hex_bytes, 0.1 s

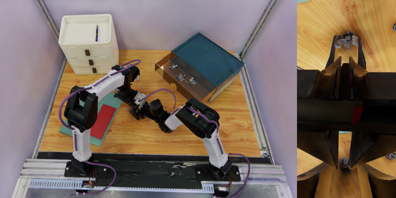R -93 927 488, -83 24 51, 51 -6 86, 46. L -92 890 485, -2 100 1, 53 0 85, 13. Camera 957, -1 86 51, 100 1 0

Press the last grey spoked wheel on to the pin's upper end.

7FE7F87FE80080080088D8508A67D97EF7FC7FA8D4
